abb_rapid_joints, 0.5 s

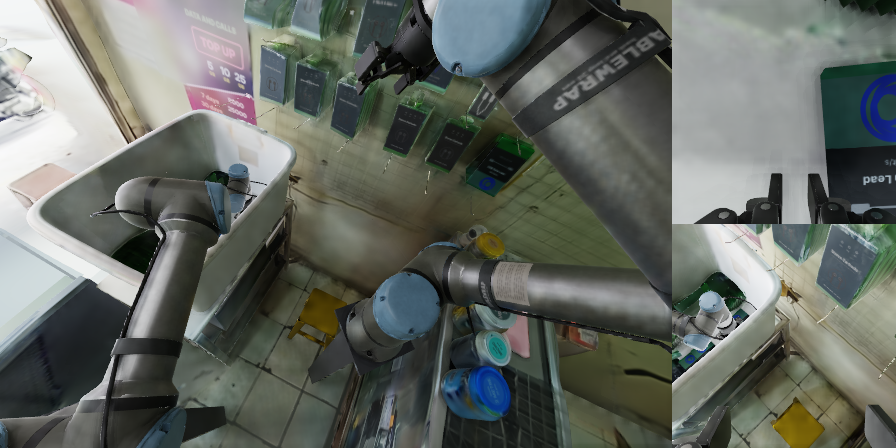R joints -72 -54 -110 -79 84 15, 370 -353 435, 48 3 -88, 2 -100 -2, 88. L joints -109 -178 -47 -46 89 297, 707 -83 -362, -1 0 -100, 69 -72 0, 20. Camera -59 -40 663, 49 -36 -80, -37 -91 19
T_ROB_R: MoveAbsJ [-71.7,-53.9,-110.1,-79.4,84.1,15.4], vmax, fine, tool0;
T_ROB_R: g_MoveTo 87.6;
T_ROB_L: MoveAbsJ [-109.0,-178.4,-46.9,-46.3,89.1,296.9], vmax, fine, tool0;
T_ROB_L: g_MoveTo 19.8;

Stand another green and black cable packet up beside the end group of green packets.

T_ROB_L: MoveAbsJ [-109.4,-180.1,-42.8,-48.8,89.0,296.5], vmax, fine, tool0;
T_ROB_L: g_MoveTo 28.1;
